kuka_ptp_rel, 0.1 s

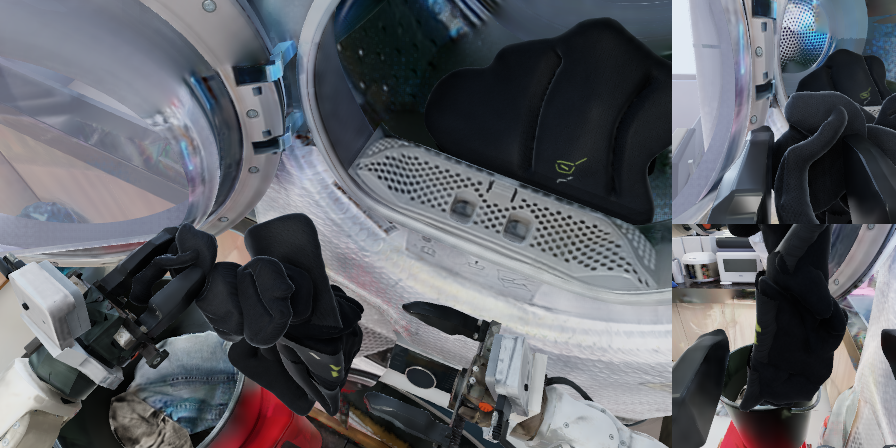R joints 0 -39 7 -58 56 31 5, 221 -8 -46, 56 83 8, 83 -56 -1, 78. L joints -20 73 19 -14 -85 34 -32, 302 156 44, 61 -78 13, -79 -62 2, 34. Camera 82 71 404, 53 -9 -84, -17 -98 0

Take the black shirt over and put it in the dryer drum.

L: PTP_REL {A1 -0.05, A2 0.00, A3 -0.10, A4 0.02, A5 -0.03, A6 0.03, A7 0.07}
L: GRIP(0.0)
